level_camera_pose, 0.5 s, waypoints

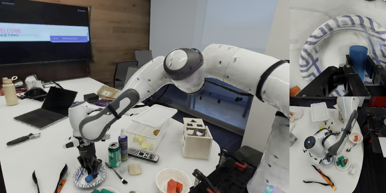R -228 613 640, 13 99 -8, 86 -15 -48, 27. Camera 649, 1 33 94, 100 -2 0
R443653410513599492586485452027

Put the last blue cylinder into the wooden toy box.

R456627412511599489573485433000
